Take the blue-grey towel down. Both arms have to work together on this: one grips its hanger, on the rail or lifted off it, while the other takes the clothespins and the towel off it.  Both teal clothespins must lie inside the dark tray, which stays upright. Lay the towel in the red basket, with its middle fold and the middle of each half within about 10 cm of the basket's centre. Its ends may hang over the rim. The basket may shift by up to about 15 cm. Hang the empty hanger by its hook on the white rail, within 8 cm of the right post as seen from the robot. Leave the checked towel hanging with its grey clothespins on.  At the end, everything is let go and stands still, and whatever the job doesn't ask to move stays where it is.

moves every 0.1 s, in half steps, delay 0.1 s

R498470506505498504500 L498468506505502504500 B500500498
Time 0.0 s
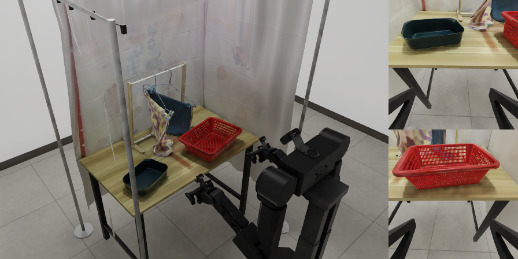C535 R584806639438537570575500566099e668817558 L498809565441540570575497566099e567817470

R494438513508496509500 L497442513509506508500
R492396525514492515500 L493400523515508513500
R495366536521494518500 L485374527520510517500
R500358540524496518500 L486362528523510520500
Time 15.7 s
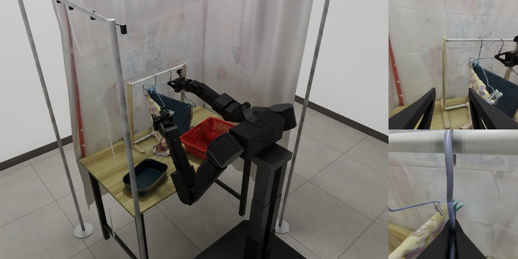C535 R458747740411511545546501589004e564759677 L449738634452491587588499548044e490806551

hold
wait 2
R499476502
R499448502
R500420500
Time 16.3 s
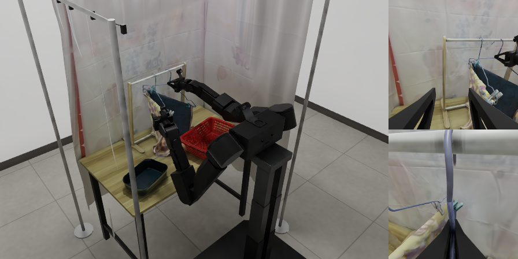C535 R458747740412513545545500589004e564758677 L449738634452491587588499548044e490806551

R503402497
R529410485502500507497
R552416474502498510497
R558430476505500512497
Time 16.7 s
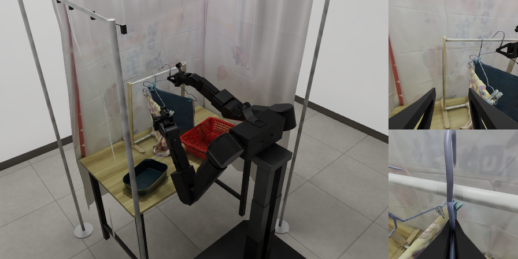C535 R459736737412516544544501590004e563756677 L449738634452491587588499548044e490806551

R567446484506502508497
R577446488505502507497
R577442490506504508497
R580446487505504507497
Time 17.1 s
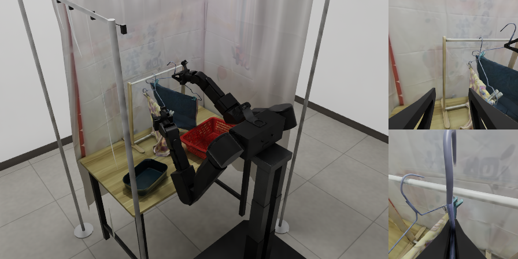C535 R468730731411515543543501590004e567764676 L449738634452491587588499548044e490806551

R581452480503500503497
R582454482505502504497
R587454486505502504497
R588458481
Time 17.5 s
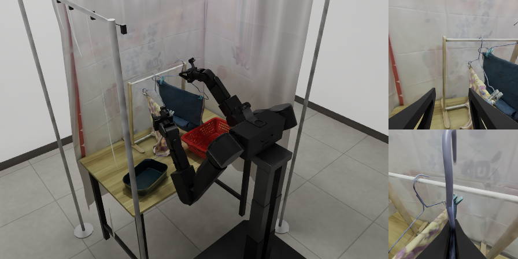C535 R479725726411517542542501591004e572770676 L449738634452491587588499548044e490806551

R587462486505502504497
R587462483503502503497
R588462481
R587462480506502502497
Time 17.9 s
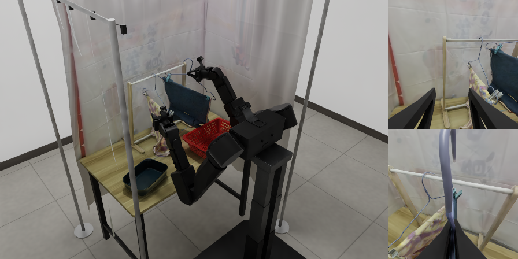C535 R492721721410519540541501591004e577773676 L449738634452491587588499548044e490806551

R587460483507498501497 L502500504500508500500
R587452483510494501497 L503500505499514502500
R580454490510496501497 L495500503497510503500
R560454502514490499497e562470535 L492498506497520503500
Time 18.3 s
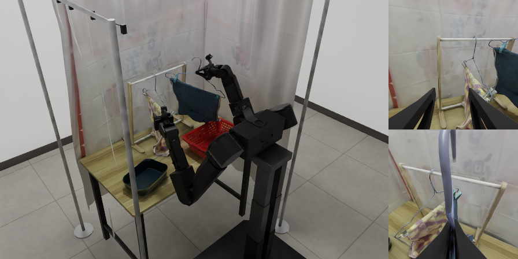C535 R504717716409521536537500593004e584774678 L451738635457491590590500543044e488806549

R540452506518480500497e565454544 L501496517499534502500
R534452519522482496497 L487498512496532505500
R524462524515480495497 L488500514497534503500
R516468522514478493497 L490502515497534503500
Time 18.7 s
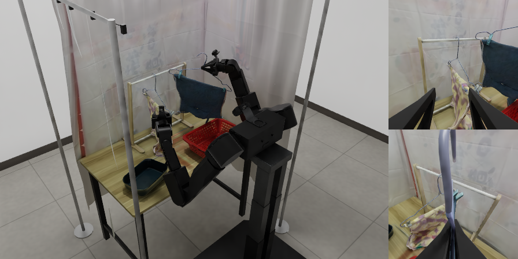C535 R511709715404518523521488597004e594767684 L454737638482491598598502519044e481801544

R519464527515480495497e546432535 L490502518495534503500
R525462529515482495497e550428533 L490502518495534503500
R526468531515484492497 L493504520495534503500
R521466524512480495497 L493506520494534500500
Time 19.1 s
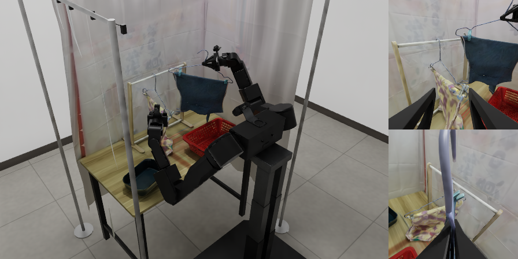C535 R512703716402520508503476597004e600756690 L455736640508491599600506492044e472794541

R520466517512478495497 L496504520493536499500
R523468504512476495497e530428518 L502494515489534498500
R526470491511472496497e534430516 L508488512484530494500
R526482470511472496497 L521476503481526491500
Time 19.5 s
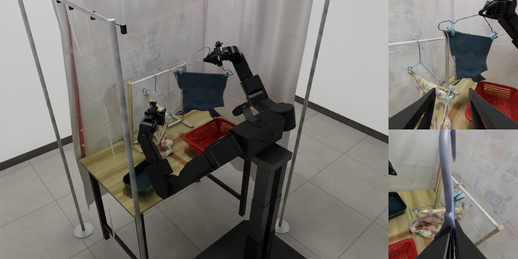C535 R514698714403522488481466592004e602744693 L457735643534495594594504466044e463785542

R521486452506470500497 L528472498477522490500
R515494465506482500497 L521480497484512497500
R513494464506486500497e533474505 L525474493487510497500
R520490443506478502497e539472504 L535470488481512491500
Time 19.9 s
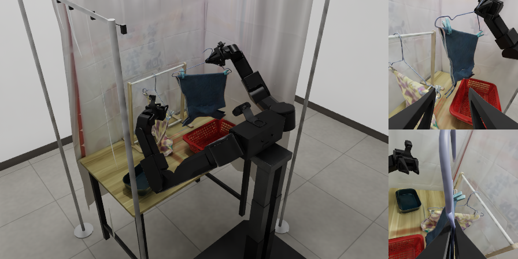C535 R516696706407523470464465586004e604739694 L461731643546504589588491454044e457776543

R523494437511478499497 L537464488483510496500
R518490431510476504497 L540456485484510494500
R516490421509474505497 L544462483481512491500
R516494424509474502497e517484502 L540466484483510496500
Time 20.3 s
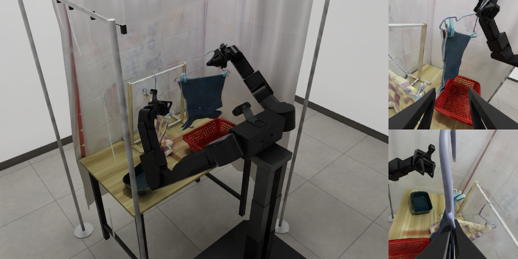C535 R518696694413522456451463579004e608736695 L467725641553512584584476451044e454771544

R515500422509474502497e517482502 L540460484483510496500
R516500427510474501497 L541460483481512491500e474444490
R522492426507474504497 L540462484482510493500e474440488
R516494429509478502497 L533470484481506497500
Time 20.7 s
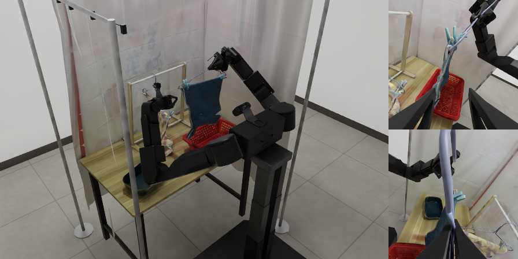C535 R520696680422522441438460567004e608734695 L474718638560518578577463449044e450764544

R515496431507476504497 L534472485484510494500
R514496438507478504497 L535476488485510495500
R511494448506482502497 L526478491490506496500e485456493
R507492461506488502497 L521484494496506499500e486460485
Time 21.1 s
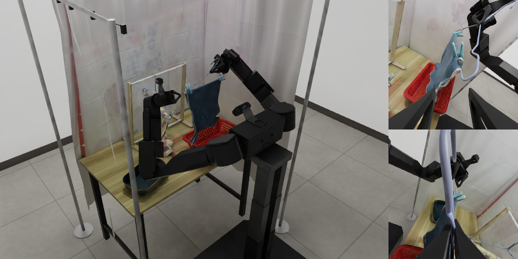C535 R522697670430523432430458558004e608734695 L480713636565523572573453450044e447757544

R508492467506490502497 L509492492493502502500
R509494468503490503497 L510492495493502496500
R509494465503488503497 L514490496494504498500
R509494468503490503497 L515490495496504499500
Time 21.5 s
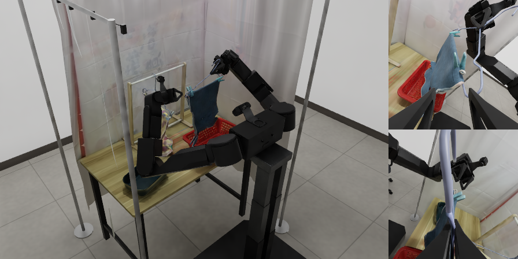C535 R522696666434523429427458554004e607733695 L481711635566525571571449451044e446752543

R507496471503490503497 L515490495496504499500
R508494473505490504497 L515492495496504499500
R507494471503490503497e500488500 L515492495496504499500
R508494475503494503497e503488500 L514492496
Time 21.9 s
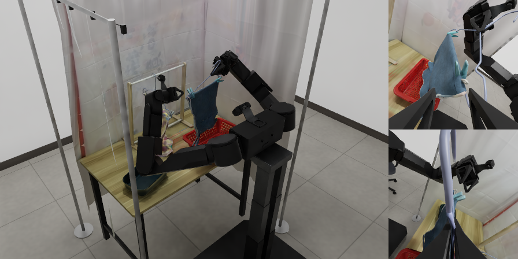C535 R522697663437523426425457550004e605733695 L483709634568526569569446452044e445750543

R510494485506498502497 L511496496
R509494492 L508498497e497488497
R508494494 L507500498
R510492495 L504500498
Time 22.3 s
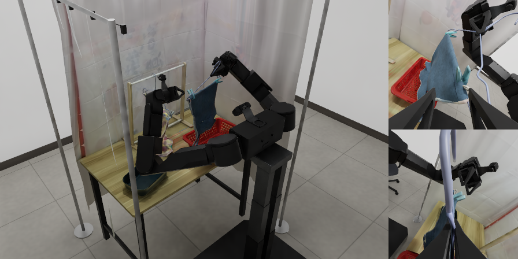C535 R522697661439523424424457548004e605732695 L484709634568526568569445452044e445749543

R510494495 L503498497
R507494495
R505496497
R504496501
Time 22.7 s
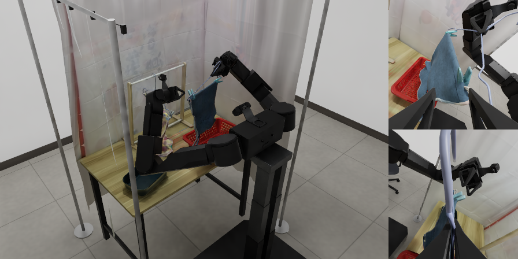C535 R523696659439523424424456547004e605732695 L484709634568527568569446452044e445749543

R504498501
R503498503
R503498503
hold
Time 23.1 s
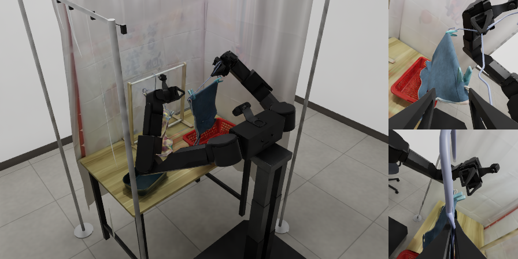C535 R523696660439524424424455547004e605731695 L484709634568527568569446452044e445749543

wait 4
R497500497508502494497 L500498494502500504500
R492500493518506489497 L501498490503498508500
R491502489520508486497 L501498487506496511500
R489508488520508486497 L501498487506494511500
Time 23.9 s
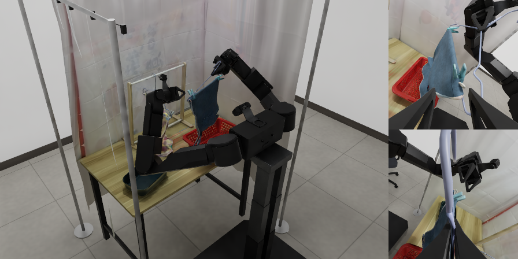C535 R523695659437531428424454546004e606728695 L485709633568528568570448451044e445748542

R492512493512504489497 L498500493505496507500
R495508496504500495497e506480500
R494510500e506490500 L496502502
R495512506 L496502502
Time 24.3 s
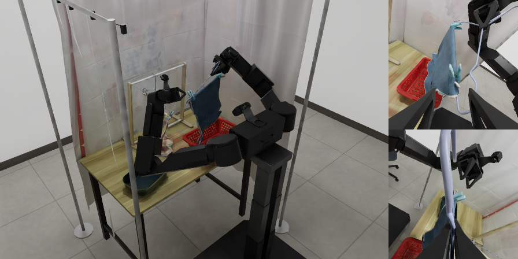C535 R522695658437538432423454545004e607723695 L485709631566529569573452451044e445748540

R495508503 L496502502
R495508503
R496506502
R496502502
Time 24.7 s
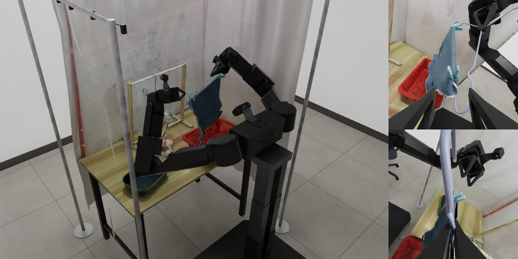C535 R522696658438539432423455545004e607722695 L485708631565529570574453451044e445748540

hold
hold
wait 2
L512506513
L523510525498500499500
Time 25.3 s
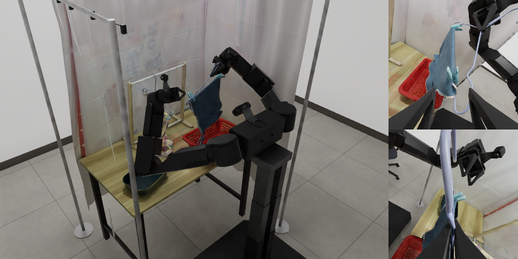C535 R522696658438539432423455545004e607722695 L485708632564529571574454452044e445748540

L536516532
L542520534497502497500
L527514521
L525512517
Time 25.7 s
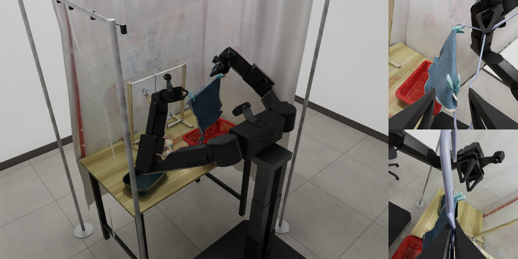C535 R522696658438539432423455545004e607722695 L489710637564528572574452453044e445749545

L523512520
L528514522
L522510514
L515508510497502497500
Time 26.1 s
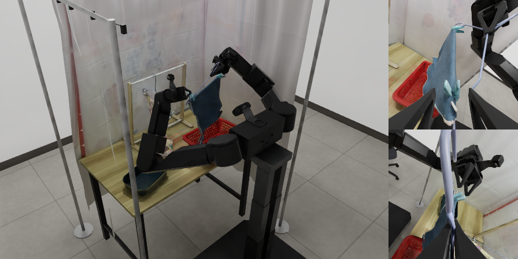C535 R522696658438539432423455545004e607722695 L492712640564528572574452453044e446749548

L514508512
L519510514
L519510514
L518508513
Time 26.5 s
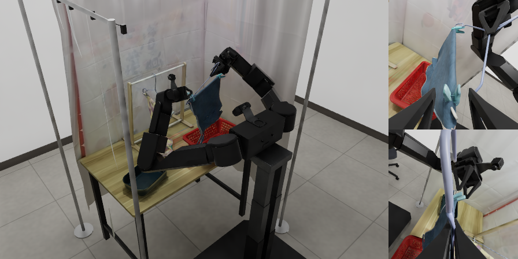C535 R522696658438539432423455545004e607722695 L494712642564527572573451453044e446750549

L515508513
L513506509498502499460
L509506505498502499460
L506504502497502500470
